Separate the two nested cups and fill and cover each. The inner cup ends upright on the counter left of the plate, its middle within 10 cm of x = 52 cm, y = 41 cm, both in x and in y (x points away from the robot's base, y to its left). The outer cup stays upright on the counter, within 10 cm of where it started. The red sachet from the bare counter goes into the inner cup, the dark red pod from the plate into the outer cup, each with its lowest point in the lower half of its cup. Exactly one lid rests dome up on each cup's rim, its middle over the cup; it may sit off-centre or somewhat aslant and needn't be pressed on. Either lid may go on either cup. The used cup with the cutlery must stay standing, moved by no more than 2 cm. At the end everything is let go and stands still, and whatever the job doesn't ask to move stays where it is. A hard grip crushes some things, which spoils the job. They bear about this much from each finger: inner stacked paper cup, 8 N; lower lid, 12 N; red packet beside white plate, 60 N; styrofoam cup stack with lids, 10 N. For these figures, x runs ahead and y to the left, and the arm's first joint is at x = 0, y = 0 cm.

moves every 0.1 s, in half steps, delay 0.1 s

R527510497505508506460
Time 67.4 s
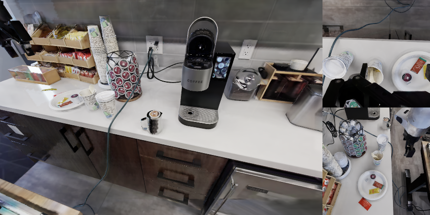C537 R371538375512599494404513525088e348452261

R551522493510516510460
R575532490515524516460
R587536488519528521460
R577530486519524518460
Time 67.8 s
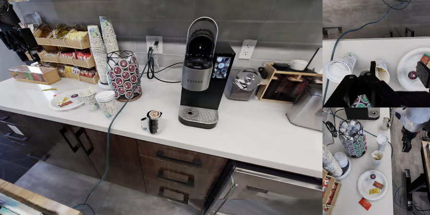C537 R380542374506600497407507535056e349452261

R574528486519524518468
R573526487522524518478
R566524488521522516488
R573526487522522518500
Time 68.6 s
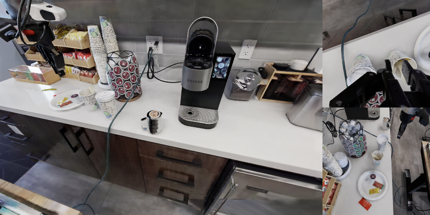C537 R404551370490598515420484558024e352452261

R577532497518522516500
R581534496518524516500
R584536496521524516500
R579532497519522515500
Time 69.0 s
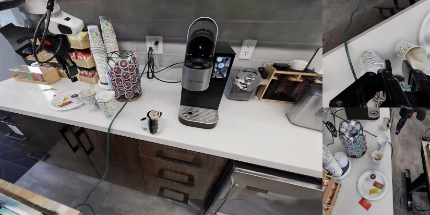C537 R415556368484596525430471566024e356452264

R584536499518524516500
R586540502518524516500
R579536506516522515500
R577548516516522515500
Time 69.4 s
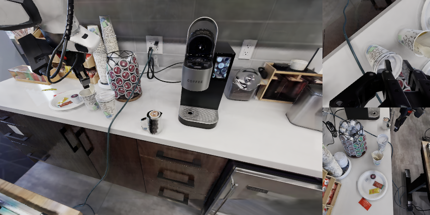C537 R424561367480592534441461570024e360451268

R570552525515522513500
R558548528512518510500
R544548533510514507500
R533544535510512505500
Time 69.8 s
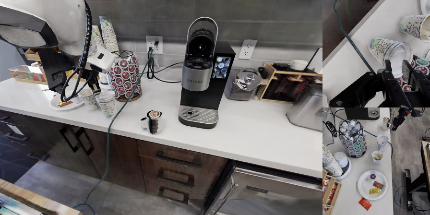C537 R433569368477587544454450574024e366452277

R526538534510512505500
R522532529508510503500
R519526523506506500500
R518518522
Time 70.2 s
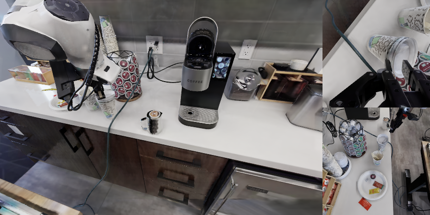C537 R434575371476584548460446574024e369452284

R515514522
R513514523503502497500
R512514522
R512514522
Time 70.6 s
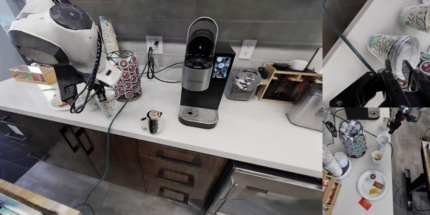C537 R433578372477584549461446574024e370453287

R513510517
R514504515
R515500513
R514498512
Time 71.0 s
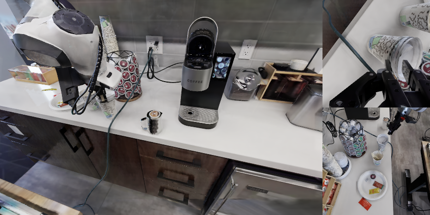C537 R433579373477584549461446575024e371453288

R514498512
R514498512
R511498509
R507500507
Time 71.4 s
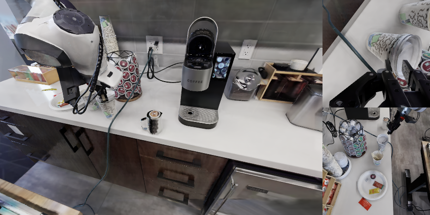C537 R435579374478584550461446574024e371453289

R504500504
hold
hold
hold
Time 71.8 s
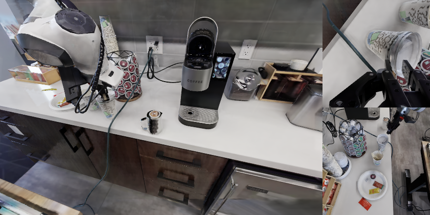C537 R435579375478584550460446574024e371453290

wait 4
R491508503501504501500
R487516507501506501500
R484518506500506500500
R484524504499506501500
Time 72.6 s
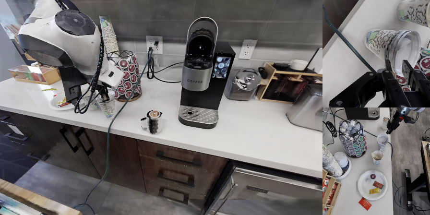C537 R435580376479583551462445574024e371454291

R484524504
R487524504499506499500
R489520502
R487520504499504499500
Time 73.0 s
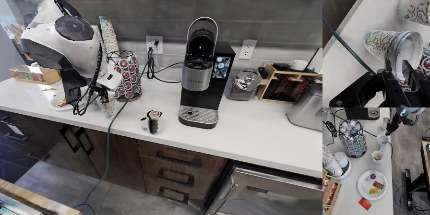C537 R434582378480583552464445575024e371454293

R487520504499504501500
R490518501
R493514498
R494510497
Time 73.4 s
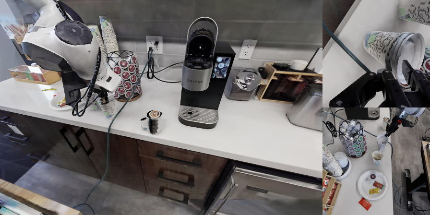C537 R433584378480583552466445576024e371454294

R494506497
R494504500
R494504497
R494504497
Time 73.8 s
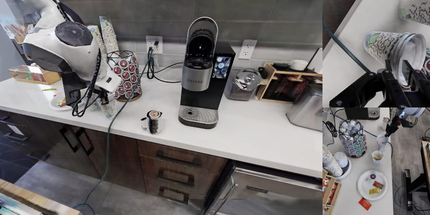C537 R433584379481583552466445576024e372455294

R497502494
R499500496
R502498496
hold
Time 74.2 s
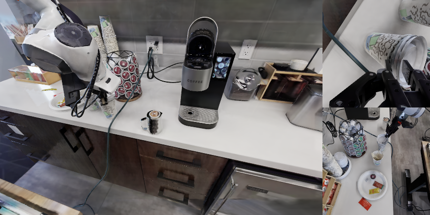C537 R433585378481584551466445577024e371455295

hold
hold
R497498500
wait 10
R499498501500500500486
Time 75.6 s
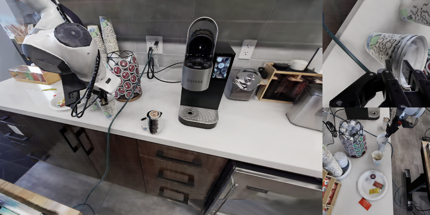C537 R433585378481584551466445576024e372455294

R500498500500500500486
R500498500500500500489
hold
hold
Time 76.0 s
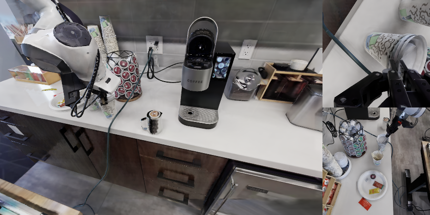C537 R433585378481583552466445576010e371454294

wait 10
R500486500
R500472500
R499452496
R497436491
R494422484
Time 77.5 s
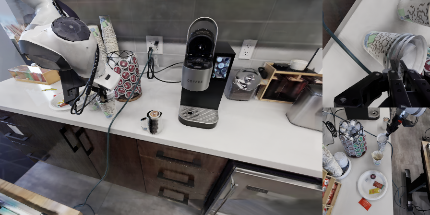C537 R433580378481584551464446576010e370453290

R489416480
R487438483
R488462487
R488486490
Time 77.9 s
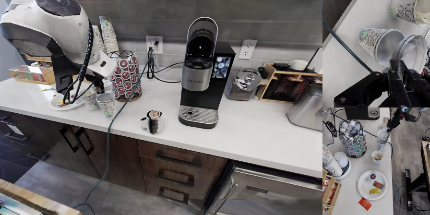C537 R433570377482583552464445576010e367452282

R490500493
R493506495
R496504498
hold
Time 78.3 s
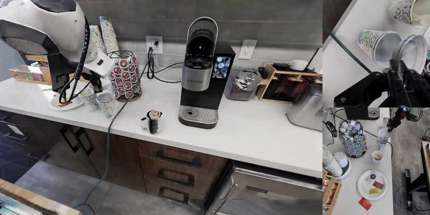C537 R432570376481583552465445576010e367452280

hold
hold
hold
hold
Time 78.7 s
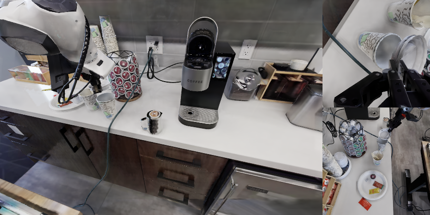C537 R431570375481583552466445576010e367452280

hold
hold
hold
hold
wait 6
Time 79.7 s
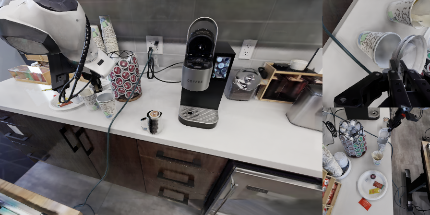C537 R432570376481584552466445576010e367452280

hold
hold
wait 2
R496482496493486495500
R496466493486472491500
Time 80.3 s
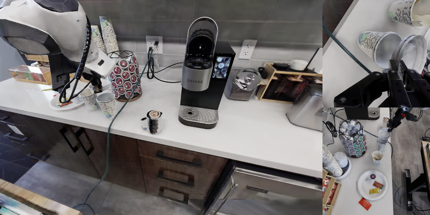C537 R432570375480584550464446576010e367452280

R489446494481464488500
R482430495479460486500
R462428500481458485500
R446430504482458484500
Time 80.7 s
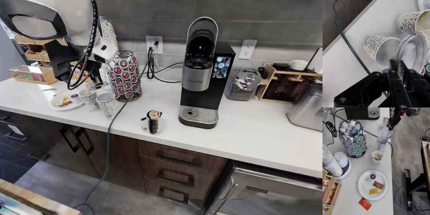C537 R430563374477591535445459573010e366451279

R427448510484458480500
R417464514484458480500
R406482519484456477500
R401494523485456475500
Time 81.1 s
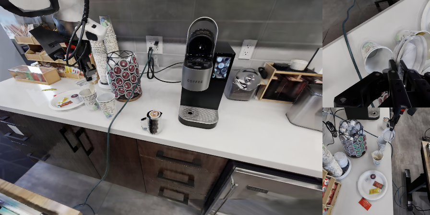C537 R422557376480596521429471564010e363451276

R399500523487458474500
R394504521488458473500
R420502511495470480500
R420500508498470480500
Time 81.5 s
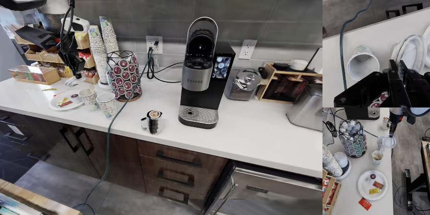C537 R407558381491599507412488547010e360451277

R419500510499468476500
R433500507501474480500
R422502515502472476500
R416504518504470475500
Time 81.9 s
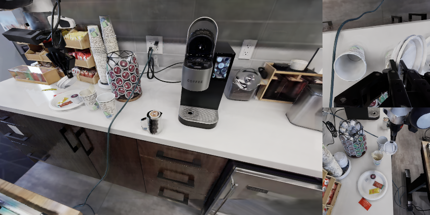C537 R399558382499600503407498536010e357451276

R429504514505474479500
R420506517505472476500
R417506517505470473500
R430506513507474478500
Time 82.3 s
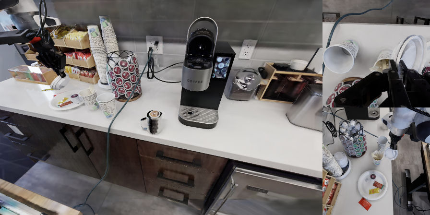C537 R389559385511599501403510523010e355451276

R420508517508472476500
R416510518508470473500
R430508513508474479500
R420512517508472476500
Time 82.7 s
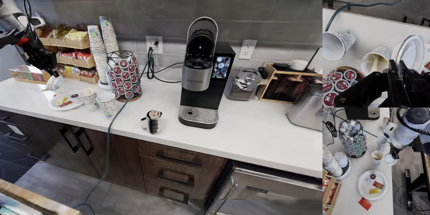C537 R377561389526597504404525508010e352451276

R417516519508470473500
R430516516509476478500
R420524520509474478500
R416528524509470475500
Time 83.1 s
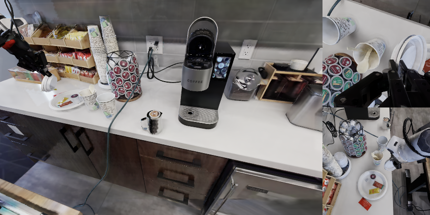C537 R369561391537592509407537499010e350451277

R431526520509474481500
R421530521509474478500
R417532525511472476500
R428528520509476481500
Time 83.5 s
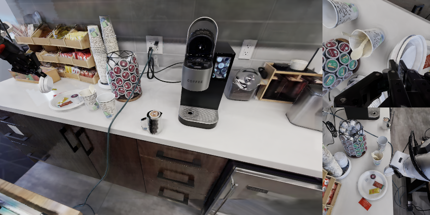C537 R359564395550584519416553488010e348451281

R420532522511474479500
R417534525509472475500
R431528520506478480500
R423532523509476478500
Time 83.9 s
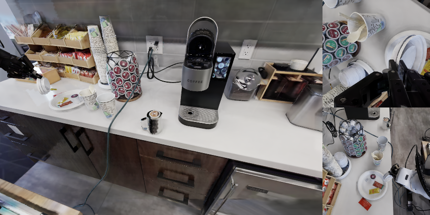C537 R349568398558576530426564482010e347452286

R418532527511474474500
R433528522508480479500
R424534521509478478500
R420536525511476474500
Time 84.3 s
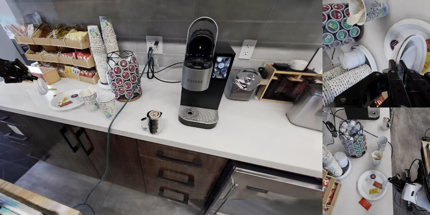C537 R341571402563565541437575479010e346454295

R408542528514472468500
R400550527515470467500
R396554526517470465500
R397556527517470465500
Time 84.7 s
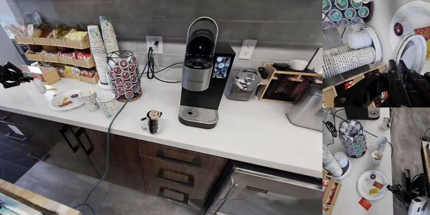C537 R332573406567550555453586480010e344457305

R401556526518470464500
R403558525518470464500
R407560523518472464500
R411562522518472464500
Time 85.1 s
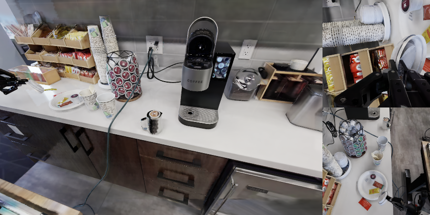C537 R317578411564526572476596487010e337468322

R424572518521472464500
R437576515520474465500
R456568505514482474500
R470564500506488480500
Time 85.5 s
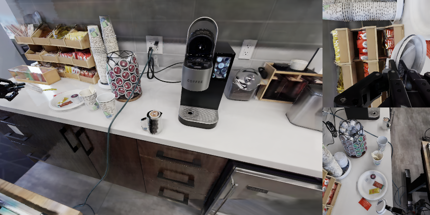C537 R307586415557506582493600497010e329480333

R480554499503492486500
R483546499502494490500
R486542497500494492500
R489532494499496493500
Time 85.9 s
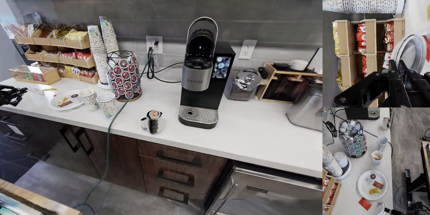C537 R306592416554501584497600501010e324487337

R490528490497498494500
R490526490497498494500
R490528490497498494500
R493530490496498496500
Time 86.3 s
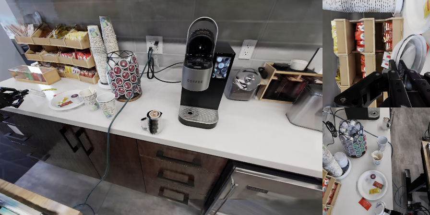C537 R305595416554500584498600502010e323491339

R493532490496498496500
R495528488496498496500
R493520490496498496500
R492516488496498496500
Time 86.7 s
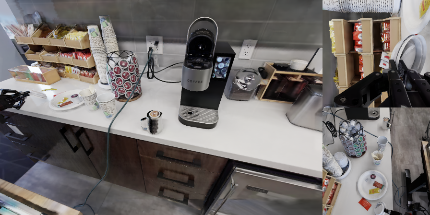C537 R305598416554500584498600502010e322493340

R492512488495496494500
R492510488495496494500
R493510487495496494500
R495510488496498496500
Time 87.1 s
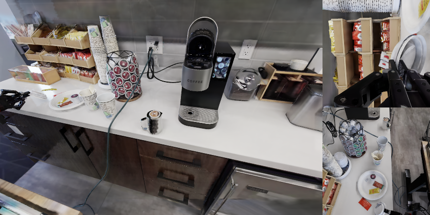C537 R305598416554500584498600502010e321493340

R497508491496498496500
R502504493
R504502496
R506500497
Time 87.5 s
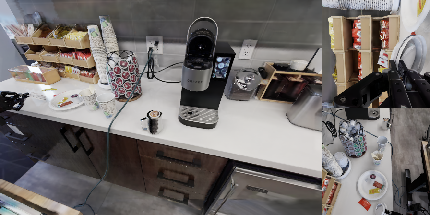C537 R304600415553499585500600501010e320494339

R504498499
hold
hold
R501498499
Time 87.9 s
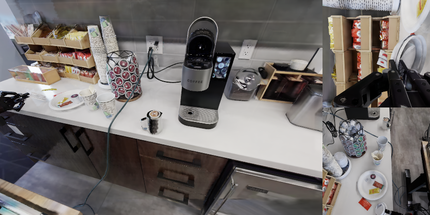C537 R304600415553500585500600500010e320494339

R503496497
R504496499
R503496500
R501496499
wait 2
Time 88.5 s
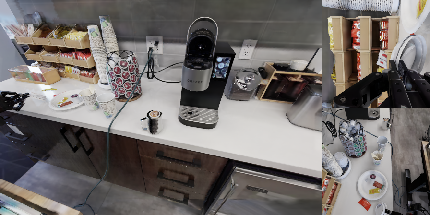C537 R304599415553500585500600500010e320493339

hold
hold
R500502500500500500532
R500500500500500500532
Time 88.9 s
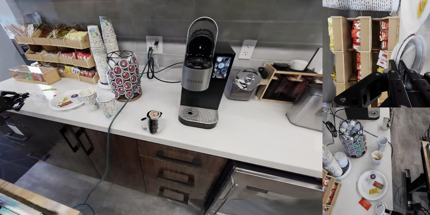C537 R304599415553500585500600500013e320493339

R500500500500500500529
R500500500500500500520
R500500500500500500510
hold
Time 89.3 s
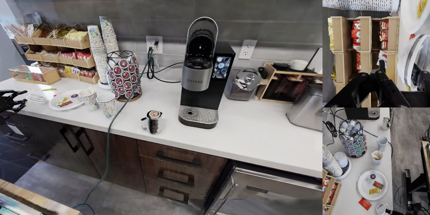C537 R304599415553500585500600500042e320493339

hold
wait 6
R495504494487500509500
R489508485472500517500
R492514486462500524500
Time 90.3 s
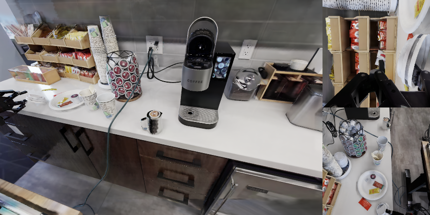C537 R304601414553504585498600497042e321492339

R496512487458500525500
R502516490457500527500
R505520490457500527500
R505526490457500527500
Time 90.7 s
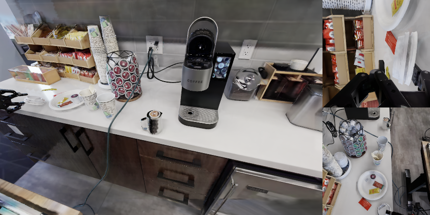C537 R302605413551530581484595475042e329484337

R503530492457500527500
R502528493457500527500
R502526493457502527500
R499518490457502527500
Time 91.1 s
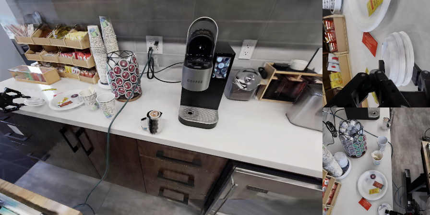C537 R302610412543558569469582451042e339477334

R495512486457502527500
R487500480461500525500
R481492474464500523500
R476462468473486515500
